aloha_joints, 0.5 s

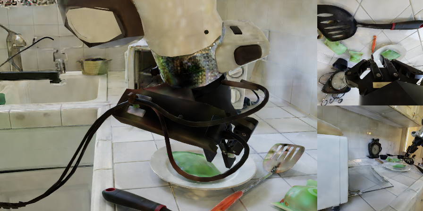R joints 11 -11 -45 -137 26 142 -75, 479 -252 103, 43 18 -88, -39 92 0, 28. Camera 172 -631 330, 45 85 -29, 88 -47 0
[0.185, -0.200, -0.779, -2.390, 0.457, 2.479, -1.317, 0.32]

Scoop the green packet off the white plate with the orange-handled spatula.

[0.236, 0.009, -0.828, -2.346, 0.693, 2.476, -1.467, 0.32]
